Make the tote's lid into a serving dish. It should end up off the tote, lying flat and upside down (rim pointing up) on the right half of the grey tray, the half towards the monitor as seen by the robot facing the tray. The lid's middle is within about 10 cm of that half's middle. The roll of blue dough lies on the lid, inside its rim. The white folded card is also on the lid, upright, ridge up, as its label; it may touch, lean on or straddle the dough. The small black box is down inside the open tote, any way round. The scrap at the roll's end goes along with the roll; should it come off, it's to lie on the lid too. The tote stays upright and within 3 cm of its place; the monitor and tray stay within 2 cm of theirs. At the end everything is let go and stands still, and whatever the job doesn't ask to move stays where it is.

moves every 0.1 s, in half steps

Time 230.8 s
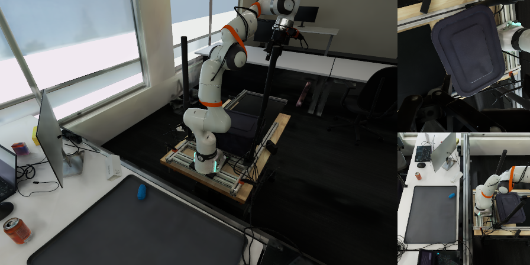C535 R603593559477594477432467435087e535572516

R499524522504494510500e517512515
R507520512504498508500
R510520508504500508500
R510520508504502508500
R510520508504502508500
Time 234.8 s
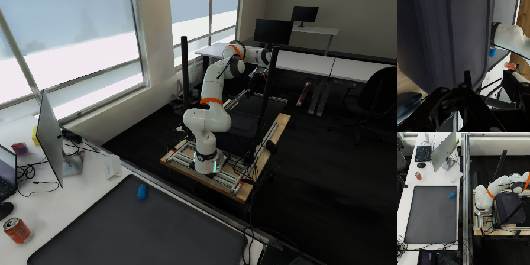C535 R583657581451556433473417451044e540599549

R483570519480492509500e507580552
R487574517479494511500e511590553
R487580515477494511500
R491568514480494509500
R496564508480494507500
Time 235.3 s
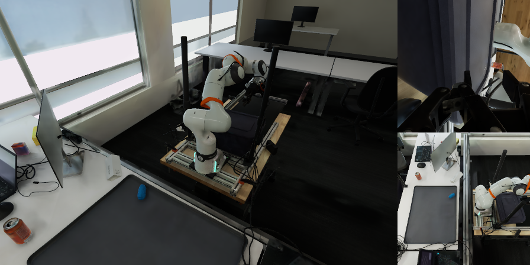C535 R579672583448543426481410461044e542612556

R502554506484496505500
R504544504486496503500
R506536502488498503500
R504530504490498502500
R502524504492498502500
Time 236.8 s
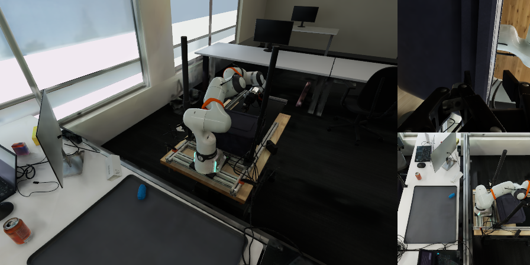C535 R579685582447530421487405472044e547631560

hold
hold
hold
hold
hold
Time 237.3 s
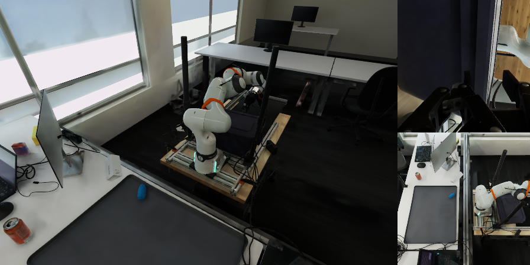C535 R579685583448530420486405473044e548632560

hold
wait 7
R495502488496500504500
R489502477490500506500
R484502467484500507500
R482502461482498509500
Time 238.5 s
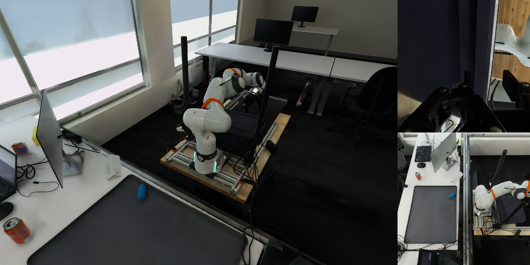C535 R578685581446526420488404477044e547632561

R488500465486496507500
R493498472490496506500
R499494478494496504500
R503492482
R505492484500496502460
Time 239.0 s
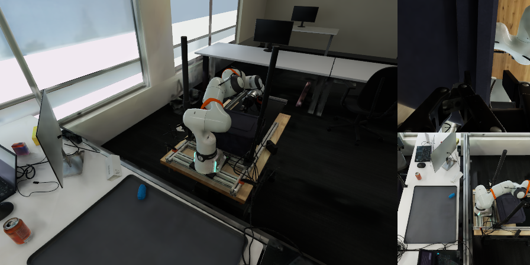C535 R576686578445521419489402482043e545632562

R507492486500494502460
R505492488500494502460
R504492490500494502469
R504496492502496502478
R504498492502496502480
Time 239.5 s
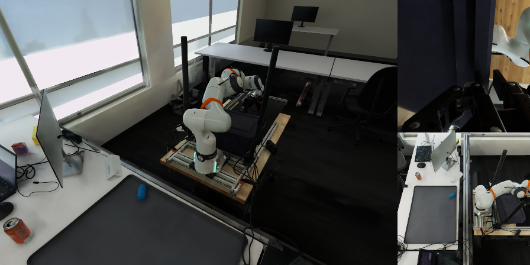C535 R576685577446520418490402483020e544631562

R504496494502498500480
R504496496502500500480
R504498496
R504500496
R504502496
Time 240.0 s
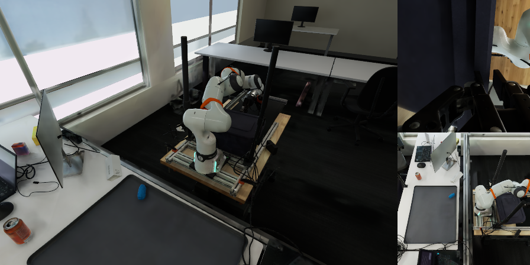C535 R576685577447521418490402482020e543629562

R504502496
R504504498514500495490
R504504500529500487490
R506484502531500485490
R506460506527502487490
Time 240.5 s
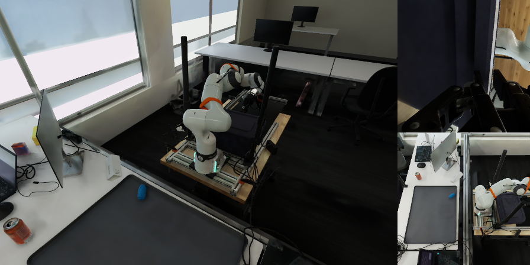C535 R577684577449530419487405473021e540622561

R502462506518502491490
R500476506512502495490
R498494504506502496490
R496504506
R496508506
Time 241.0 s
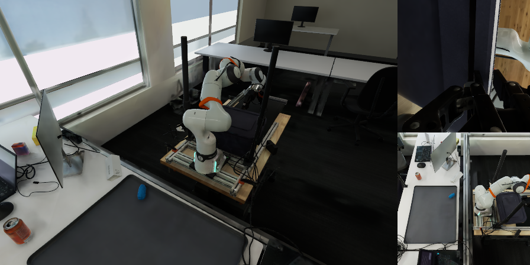C535 R577679577449537422484407466021e538614559

R496510506
R498508506
R500506506
R502506506
R502506506
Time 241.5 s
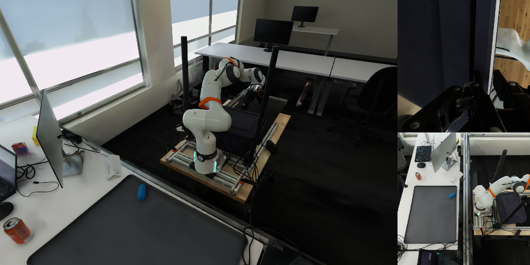C535 R577680577450537422484407467021e537614559

R502506506
R500506506
R500506506
R500506506
R500504506
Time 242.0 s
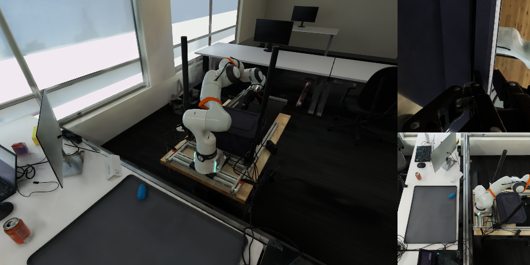C535 R577680577449537422484407467021e537614559

R500502506
R500500506
R500498506
R500498506
R500498506
R500498504
hold
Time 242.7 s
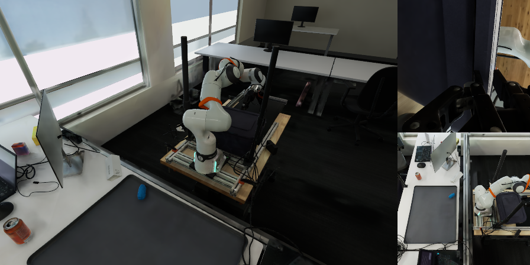C535 R577681578449537422483407466021e537615560

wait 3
R498482492494500504490
R495466486488500505490
R491458480482500509490
R487450471475500513490
R489458469471500513490
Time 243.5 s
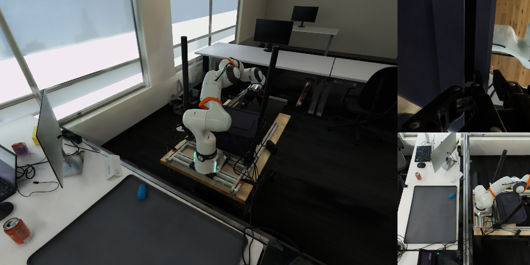C535 R576678578448534422485406469020e538616560

R494468468469498515490
R497476474475498511514
R501478474480498509511
R503476474484498507511
R507478478490498508500
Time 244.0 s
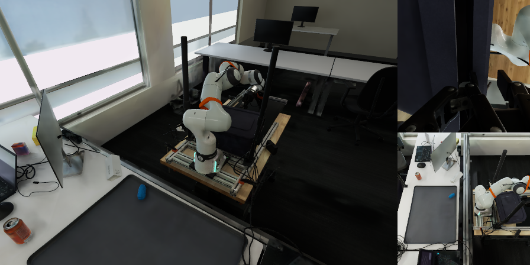C535 R574676575446524419488403479031e539620561

R507478484492496506500
R505484488496496506500
R500488492
R498494496
R498496498
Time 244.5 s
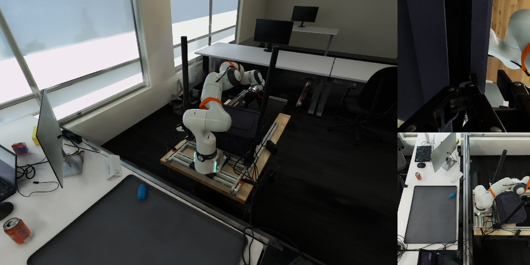C535 R575674574447521418491402482031e539620561

hold
hold
R493498488
R487496475
R484496467
R478498463
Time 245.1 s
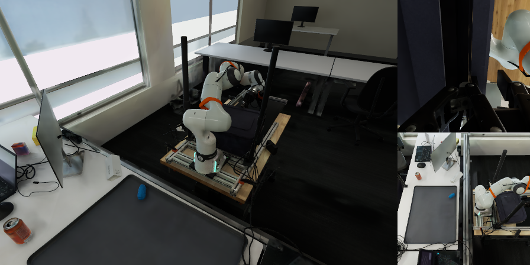C535 R574673572447518417492402483031e539619561

R479502469
R481504473
R485504481504500496469
R487504485504500496469
R491504488504500496472
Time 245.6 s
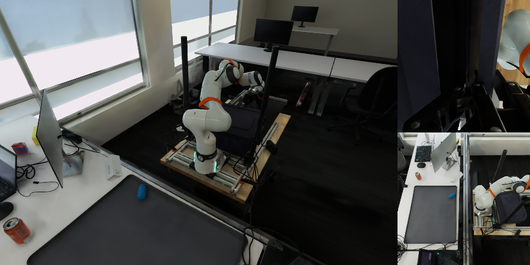C535 R573673569446518418493402484020e537615560

R492506490504498496480
R492506490504498496480
R492506490504498496480
R494508490
R494508490
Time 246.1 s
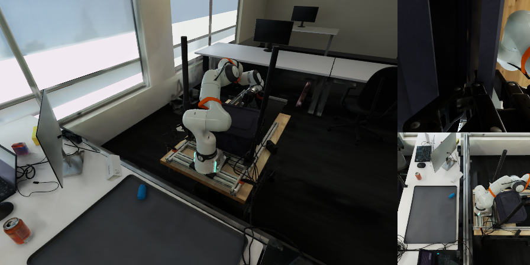C535 R572672569448520417492402482020e535613559

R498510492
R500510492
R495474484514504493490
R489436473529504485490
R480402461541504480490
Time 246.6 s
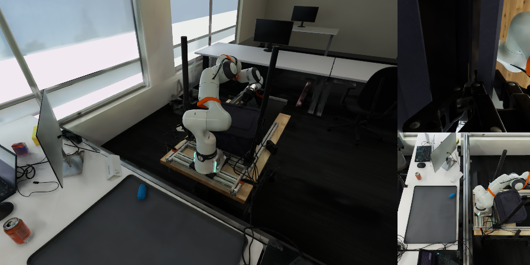C535 R571669568450528418488404475020e531605556

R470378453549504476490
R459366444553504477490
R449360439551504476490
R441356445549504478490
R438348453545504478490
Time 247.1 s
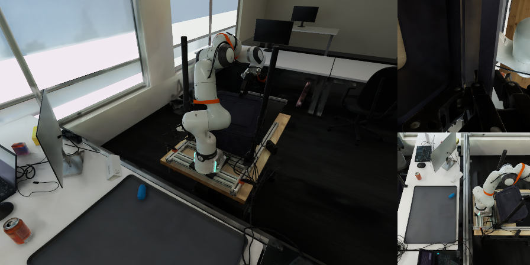C535 R566645559455557431476418448020e521576529

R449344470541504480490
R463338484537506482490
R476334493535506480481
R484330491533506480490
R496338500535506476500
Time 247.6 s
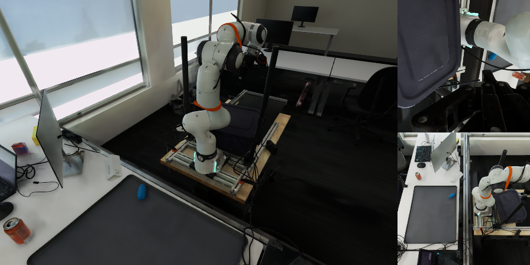C535 R561620556461577449469437429000e524565498

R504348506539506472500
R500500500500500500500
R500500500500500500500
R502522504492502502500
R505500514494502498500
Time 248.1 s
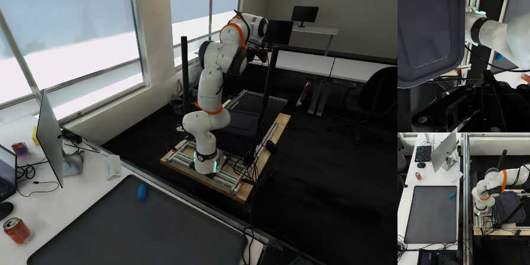C535 R560615554463582455469444423000e526565488

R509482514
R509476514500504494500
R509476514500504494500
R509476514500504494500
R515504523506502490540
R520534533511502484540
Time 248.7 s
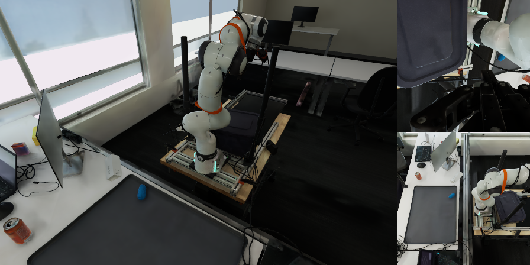C535 R561616556465583457468446422007e526565489

R522564537517500481540
R517562525513500485532
R513570519515502485522
R513574517519502485513
R513582519523502483500
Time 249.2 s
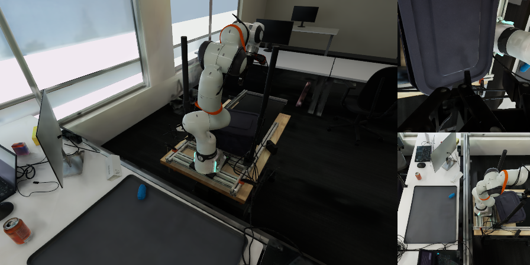C535 R565629563475590463465456417044e526565487

R508566510521502487500
R505568512521502487500
R507572516523502485500
R511582523525502483500
R505566514519502485500
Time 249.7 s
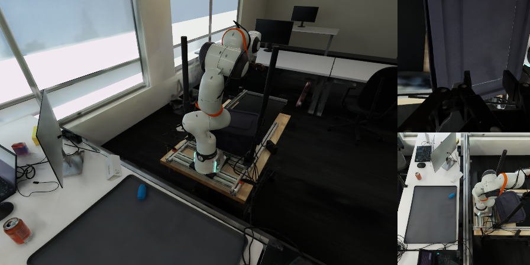C535 R568643568483595474464469412044e527566480

R505568514519502485500
R507572518521504485500
R511578523525504483500
R509566516521504487500
R507558512519504487500
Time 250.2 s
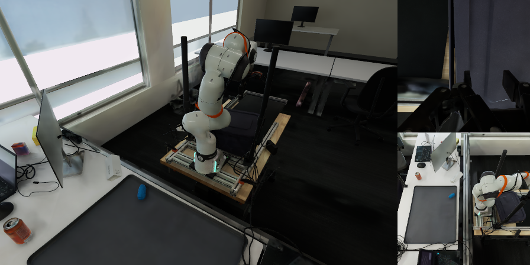C535 R571658573492598484463482409044e527566477

R505546512517504489500
R505540512517504489500
R506534510514504491500
R504526508512504493500
R504520504510504492500
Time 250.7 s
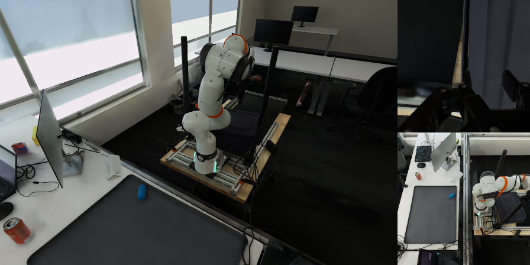C535 R572666576497600491464490407044e527566476

R504516504510506494500
R506514504508506494500
R506512504508506494500
R506512504508506494500
R506510502508506494500
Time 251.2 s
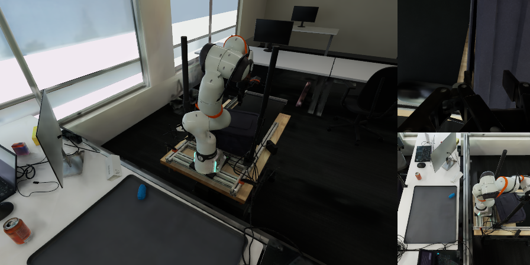C535 R572669577499600494464494407044e527566476

R504506500506506496500
R504502498504506496500
R504498498504506498500
R504496498504506498500
R504496498504508498500
R504496498504508498500
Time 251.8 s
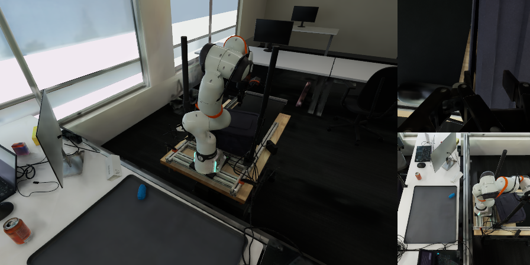C535 R573670577500600495463495407044e527566475

R502496496504506498500
R500496496
R498496498
hold
hold
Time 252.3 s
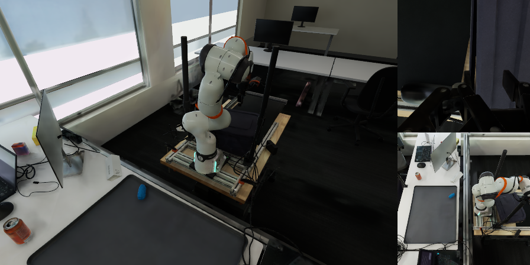C535 R573669577500600497461497408044e527567473

hold
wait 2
R498512498
R496520498498498502500
R494526496
R496522498
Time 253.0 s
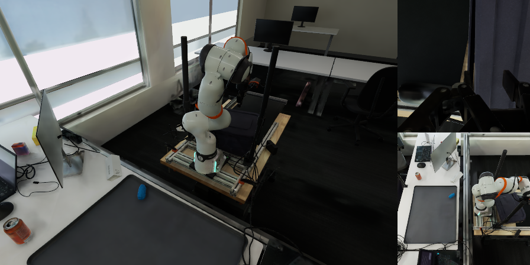C535 R571671576500600497462497408044e527567473

R498522498
R500522498
R500522498498498502500
R500524498
R502524498
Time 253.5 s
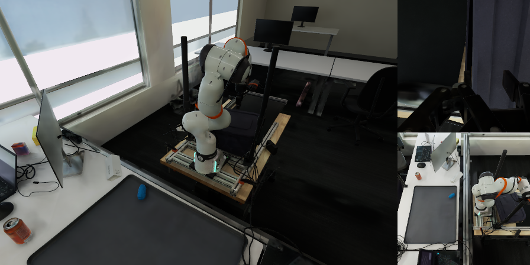C535 R570674575500600497462497407044e526567473

R504520500
R506514500
R508510500
R508506502
R508506502
R508506502
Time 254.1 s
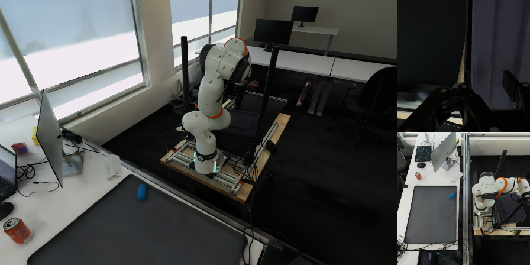C535 R570676575500600496462497407044e526567474

R508506502
R506504502
R504500504
R502498504
R500496506
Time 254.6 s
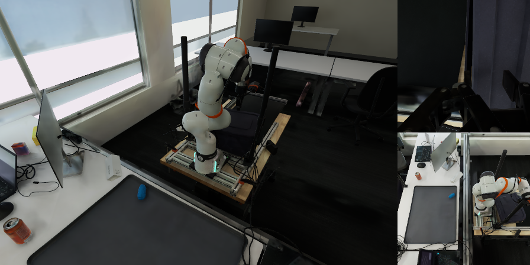C535 R571677575500600496463496407044e526566475

R496496504
R494498504
R494498502
R494500502
hold
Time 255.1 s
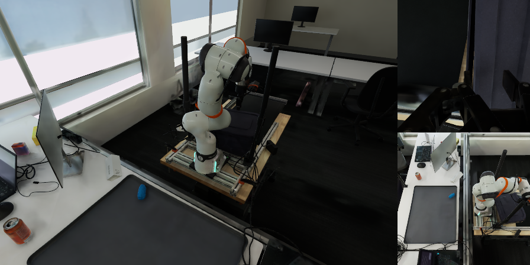C535 R571676576499600496463496407044e526566475

hold
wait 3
R500506498
R500512498
R500516498
R500520500
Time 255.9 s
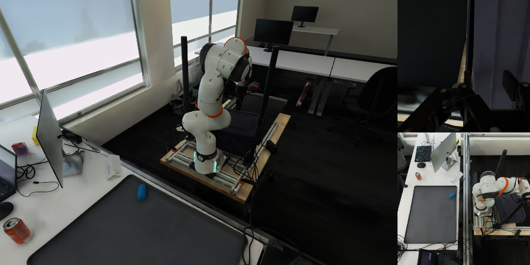C535 R571677575499600495463495407044e526566476

R498522500
R498524502
R498520502504498500460
R498516502504498500460
R496510502504498500460
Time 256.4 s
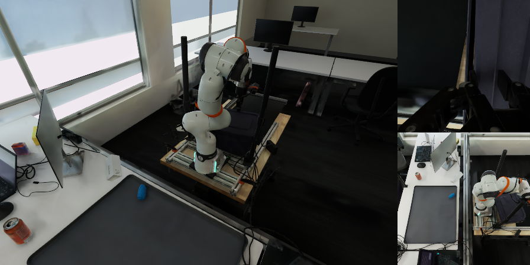C535 R571680575499600495463495407028e526566478

R496508502504500500468
R496508502504500500475
R496508502504500500475
R496508502504500500475
R496506502
R496506502
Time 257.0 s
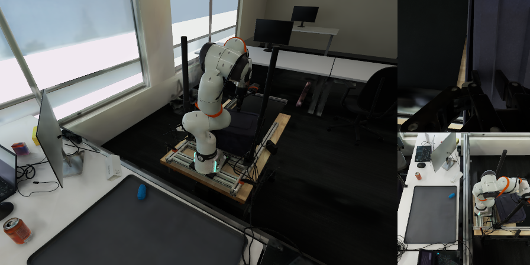C535 R571680575499600495463495407025e526566478

R496506502
R496506502
R496504502
R494504502
R494504502
R494504502
R494504502
R496504502
R496504502
R496504502
R496504502
R496504502
R496504502
R496504502
R496504502
R496492502506500498490
R496482502510500496490
R496470502514500495490
R496462500516500493490
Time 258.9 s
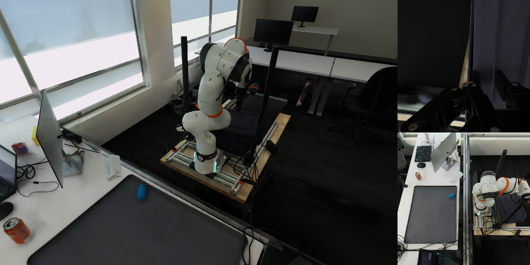C535 R571679576499600499463498407025e527566476

R504460498514500493490
R512462501510502492490
R520470501506504494490
R524476503504506494490
R528482503502506494490
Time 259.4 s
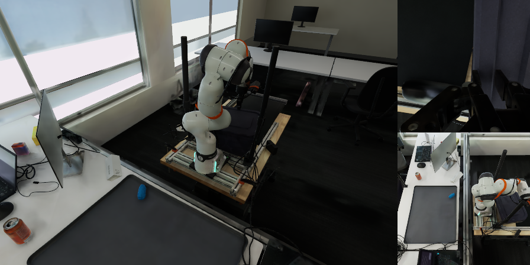C535 R572676577500600504463504407025e527567472

R532484504500508494490
R534490504496508496490
R534496506494508496490
R530506505490506498490
R526512505488506499490
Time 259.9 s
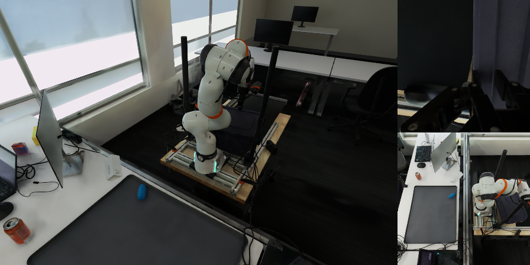C535 R574677577499600504461503408025e527567474

R522516507486504501490
R520516507486502499490
R518514505486502499490
R516516503484500499490
R514518501484500501490
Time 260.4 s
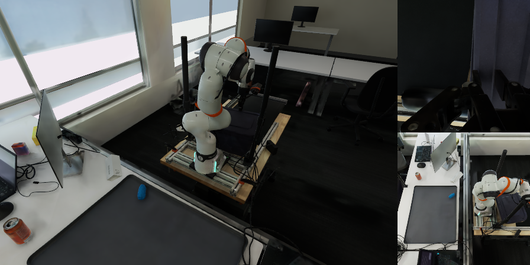C535 R575680578498600500460499408025e526566480

R512524499484500501490
R512524495484500501490
R510522492486500499519
R509522488488500499519
R509522486488500499519
